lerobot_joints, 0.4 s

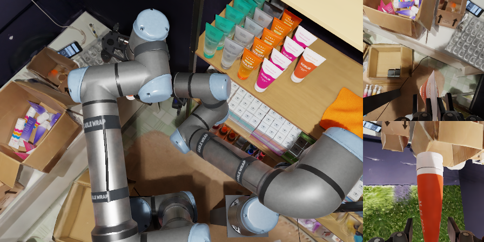R joints -44 -92 -123 12 120 170, 409 217 560, 20 92 -33, -97 22 4, 48. L joints -82 -75 -93 -95 107 -66, 409 213 602, 6 31 -95, 97 -25 -2, 10. Camera -12 64 1463, 31 -1 -95, -1 -100 1
{"right_j1.pos": -43.8, "right_j2.pos": -92.2, "right_j3.pos": -122.6, "right_j4.pos": 12.1, "right_j5.pos": 119.6, "right_j6.pos": 170.4, "right_grip.pos": 54, "left_j1.pos": -82.0, "left_j2.pos": -75.4, "left_j3.pos": -93.0, "left_j4.pos": -95.5, "left_j5.pos": 107.0, "left_j6.pos": -66.3, "left_grip.pos": 12}

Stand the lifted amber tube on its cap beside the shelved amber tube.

{"right_j1.pos": -43.3, "right_j2.pos": -92.9, "right_j3.pos": -122.2, "right_j4.pos": 12.6, "right_j5.pos": 119.1, "right_j6.pos": 170.6, "right_grip.pos": 0, "left_j1.pos": -82.0, "left_j2.pos": -75.4, "left_j3.pos": -93.0, "left_j4.pos": -95.4, "left_j5.pos": 107.0, "left_j6.pos": -66.4, "left_grip.pos": 3}
